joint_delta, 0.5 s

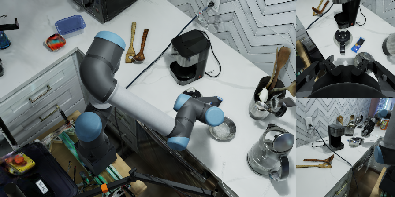R joints -242 -81 112 -107 -62 -117, 430 -279 158, 32 40 -86, 78 -63 0, 85. Camera -310 -706 1645, 36 38 -85, 73 -69 0

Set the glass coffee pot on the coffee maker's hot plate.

R580504573344408606468
